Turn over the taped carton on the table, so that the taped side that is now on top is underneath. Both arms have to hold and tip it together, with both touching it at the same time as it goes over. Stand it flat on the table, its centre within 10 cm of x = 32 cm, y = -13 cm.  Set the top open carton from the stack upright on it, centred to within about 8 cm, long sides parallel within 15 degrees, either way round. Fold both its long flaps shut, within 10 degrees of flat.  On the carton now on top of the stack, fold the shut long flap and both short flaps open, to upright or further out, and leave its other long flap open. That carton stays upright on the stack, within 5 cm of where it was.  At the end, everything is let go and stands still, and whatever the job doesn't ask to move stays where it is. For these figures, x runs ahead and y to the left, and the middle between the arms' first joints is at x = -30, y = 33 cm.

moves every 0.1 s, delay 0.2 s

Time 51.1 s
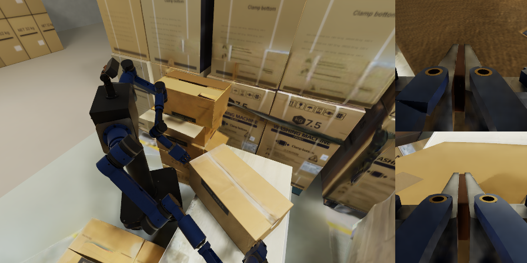C541 R576746321546570554433568470000 L492747436569570483569443545000

L501500498
hold
hold
hold
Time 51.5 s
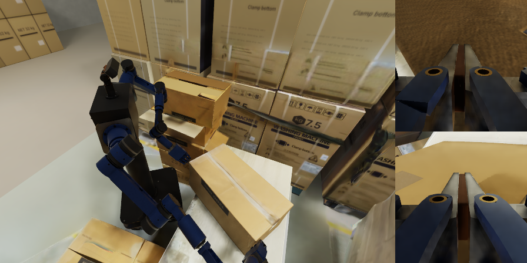C541 R576746320546570554433568470000 L493747436570570483569443545000

hold
R499500501 L501500498
R499500502 L501500498
R503491506501499499500 L506490504
R507481510502499499500 L513480510502500499500
R505476510503499499500 L512475511503500498500
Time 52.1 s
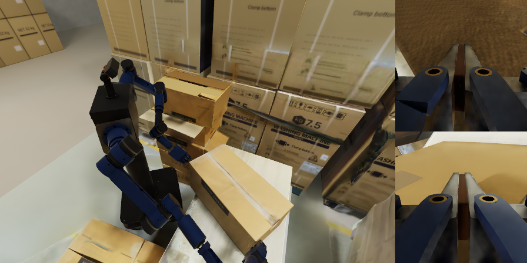C541 R576745321546570555433568469000 L492746435569570482570443544000

R501474508502498499500 L510473511502500498500
R494474505502498500500 L507472510502500499500
R489474502503498500500 L505472510502499499500
R485476500502497500500 L503473509502499498500
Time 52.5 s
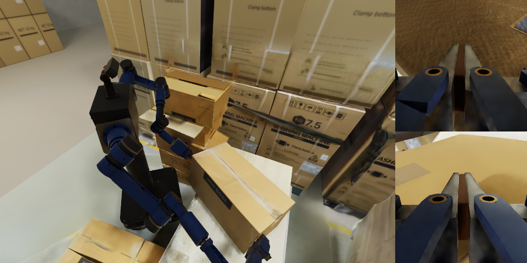C541 R576734324546568558435569470000 L496736441570570486568441542000

R482477499502497500500 L501475507502500498500
R489487499 L500486503
R497498500 L501495500
hold
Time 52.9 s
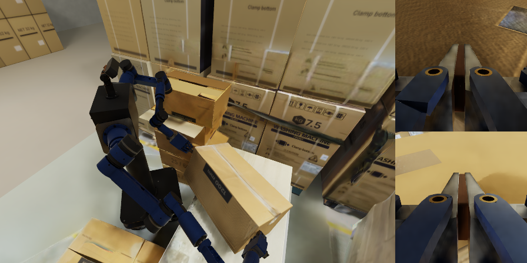C541 R570725323544566561436570470000 L497727445571569489567438542000

hold
R494497500 L499497499
R489495498500499501500 L497495500
R487495497 L496493500
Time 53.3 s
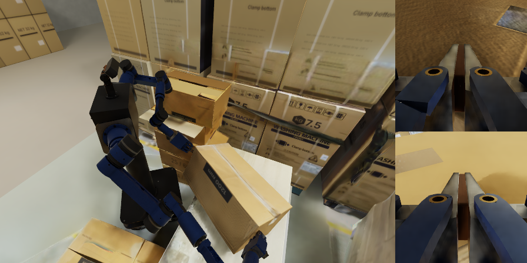C541 R570725323544566561436570470000 L497726445571569488567438541000

R487495498501499501500 L496493500
R487495498 L496493500
R487495497500499501500 L497494499
R487495497 L497494499
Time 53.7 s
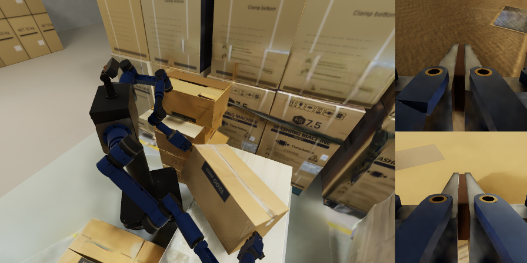C541 R564722322542566562435570469000 L495724445571569488567438541000

R491496498500499501500 L497495500
R491497499 L497495499501500499500
R488496498501499501500 L496495498
R487496497 L496494498
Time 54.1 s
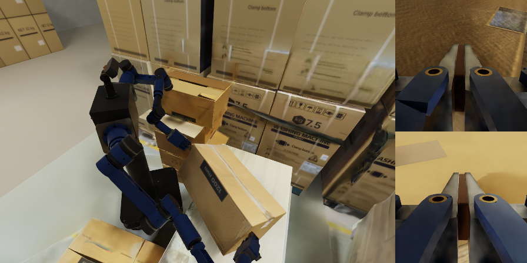C541 R560720320541567562435569468000 L494722446572569490566437541000

R487496496500498501500 L495495498
R487496497 L496495498
R487495497 L496494498
R486496497500499501500 L495494498
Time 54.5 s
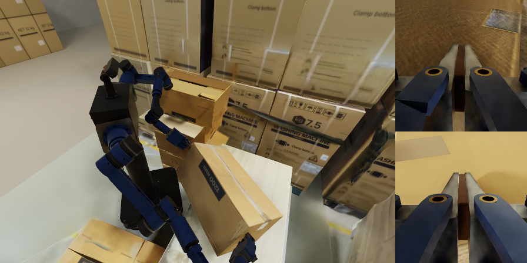C541 R555719319539567563434568467000 L492720445572569490566437540000

R490498498 L497496498
R491497498 L497496498
R488496497500499501500 L495496498501501500500
R486497496 L494495497
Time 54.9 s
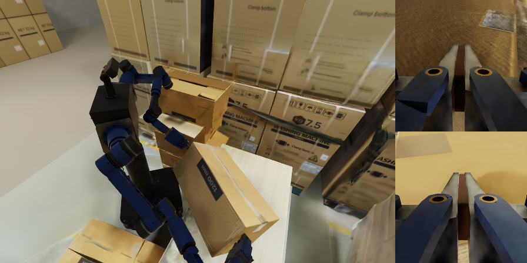C541 R550717317538568563434567467000 L489719445572569490566437540000

R486496496500499501500 L495495497
R486497496 L495495497
R487497496500498501500 L494495497
R486497496 L494495497
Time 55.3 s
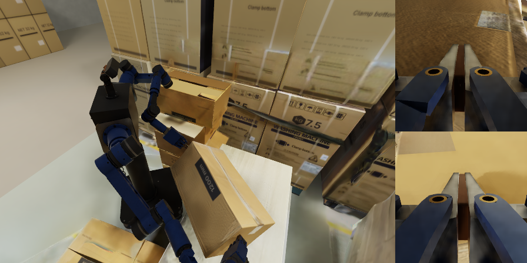C541 R545716315536569563433566467000 L487717445572569490567437539000

R491497498 L497497498
R501499502 L505499501501500500500
R509500505 L511499504
R512500507501501499500 L513500505501499499500
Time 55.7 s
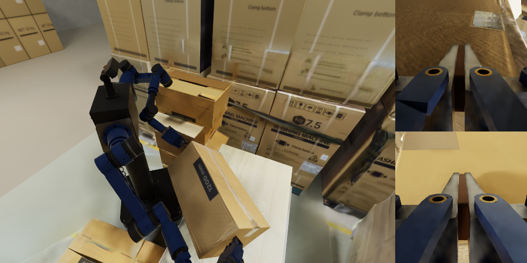C541 R542715314535569563433566466000 L486716445572569491566436540000

R512500507 L513501505
R512500507501500499500 L513500504501499500500
R512500508501500498500 L513500505502499500500
R507500506 L509501503
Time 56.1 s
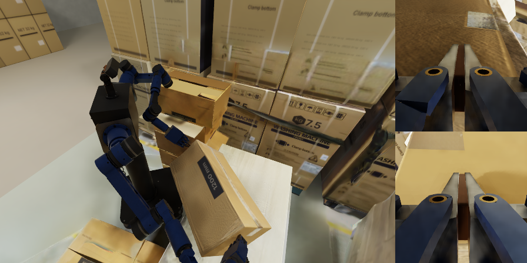C541 R547715316537568563433567467000 L493715447573568493565435540000

R508501506 L508502503
R511501506501500499500 L511502504501499500500
R512501508 L513502504
R512502507501500499500 L513501504
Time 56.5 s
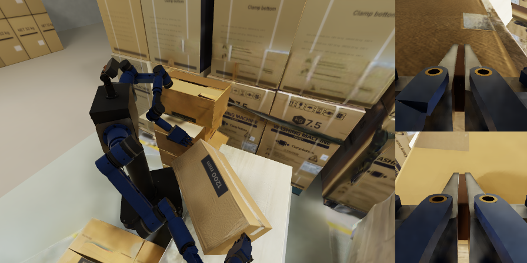C541 R552715318539567563434568468000 L497715449573568495564434539000

R512501507501500498500 L512502505501500500500
R511501508 L512502505501499499500
R512502508500501499500 L512502504
R508501506 L508502502
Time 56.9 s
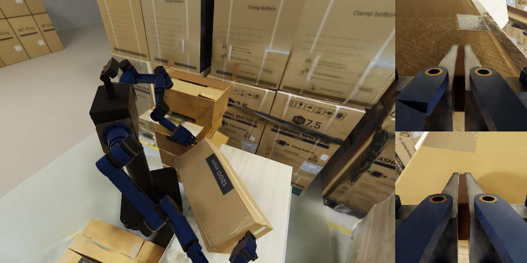C541 R557715320541566563435569469000 L503716451574567497563433539000

R507502506 L508502503501500500500
R511503507501500499500 L511503504
R512503508 L512504504501499500500
R511503507 L512504504
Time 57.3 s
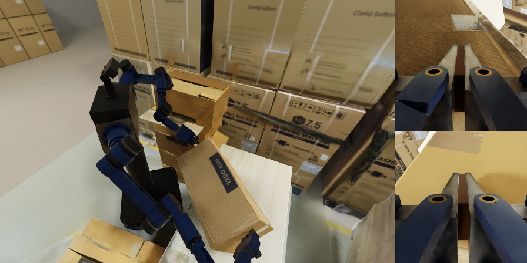C541 R562716322543565563435571471000 L508716453574567498562432539000

R511503507500500499500 L512503504501499500500
R511503507500501498500 L512504504
R511503508 L512504504501499500500
R508503506 L508503503
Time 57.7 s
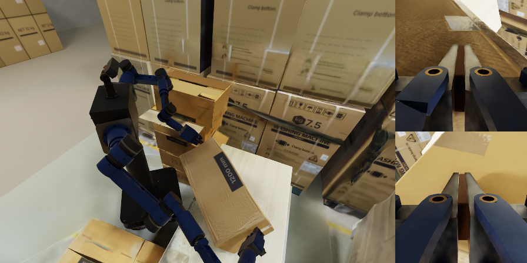C541 R567717324545564562436572472000 L513717455574567501561431539000

R508503506501500499500 L508503502
R510504507 L511504503
R511504507 L511505504501500499500
R511504507500500499500 L511505504
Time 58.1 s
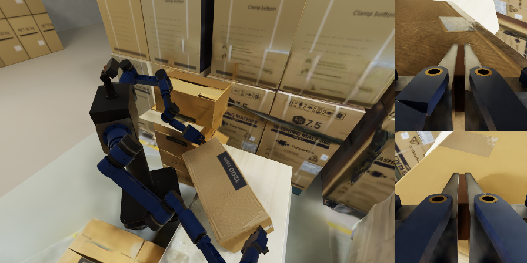C541 R572719326546564562437572473000 L518719457575567502561431539000

R511504507 L511505503501499500500
R511504508500501499500 L511505503
R511504507 L511505503
R507503506 L508503502
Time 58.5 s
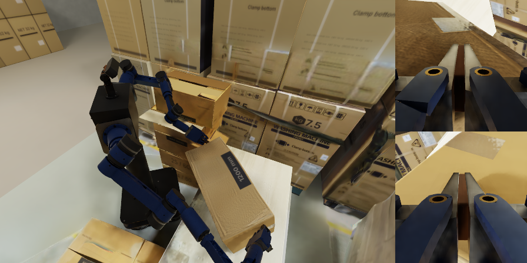C541 R577721328548563561437573473000 L523721460575566504560430539000

R507503506500500499500 L508504503500500499500
R510505507 L510505503
R511506508500501499500 L511506503501500499500
R511505507 L511506503
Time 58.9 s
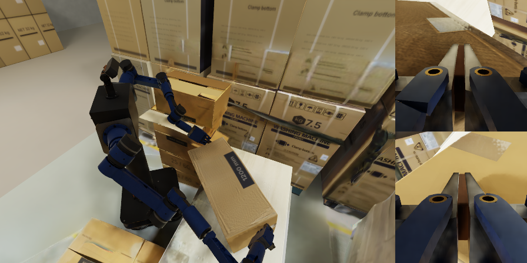C541 R581723330549563560438574474000 L527723461575565505559429539000

R511506507500501499500 L511507503
R511505507 L511506504
R511505508500500499500 L511506504500500499500
R507503506 L508504502
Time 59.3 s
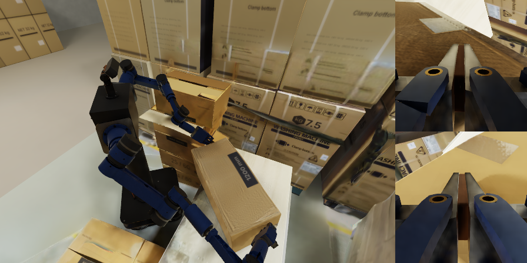C541 R586725332551563559438574475000 L532725463576565505558429539000

R507504505500501499500 L507505502
R510506506 L510506503
R510507507500501500500 L510507503
R510506506 L510507503
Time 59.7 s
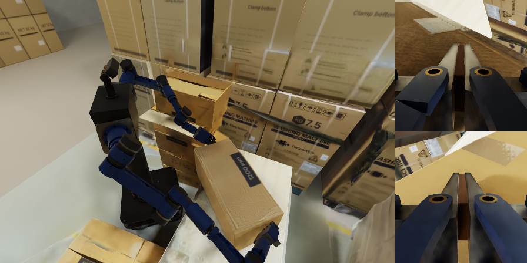C541 R590727334553562558439575475000 L536728465576565506558428539000

R511506507500501499500 L511507503500500499500
R511505507 L511507504
R510506508500501499500 L511507503
R507504506 L508504502
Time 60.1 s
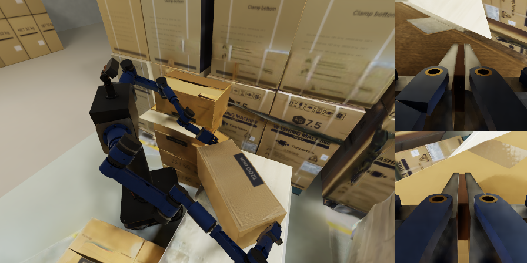C541 R595730336555562556439575476000 L541731467577564506557428539000

R504502498499501499500 L500502506502499499500
R504500491 L495501510503497499500
R504500490499501499500 L494500510503497500500
R498501489 L492502503
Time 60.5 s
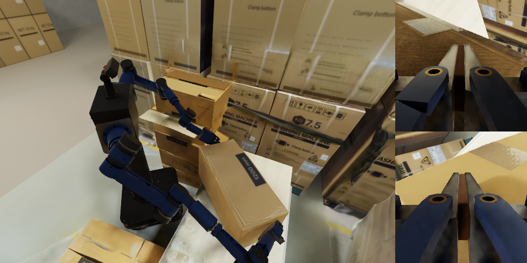C541 R598732337556561556440576476000 L542731469577563508556426538000

R492504492500500501500 L489504498501500501500
R489505493 L487505497
R489505492 L487505497
R489506492500499501500 L487505497500500501500
